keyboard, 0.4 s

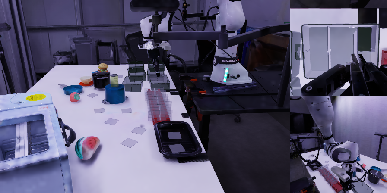R 78 444 1431, 21 98 1, 6 0 -100, 7. Camera 534, 0 38 92, 100 0 0

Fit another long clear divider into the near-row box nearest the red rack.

> d8 f3 w1 i1 l2 x7
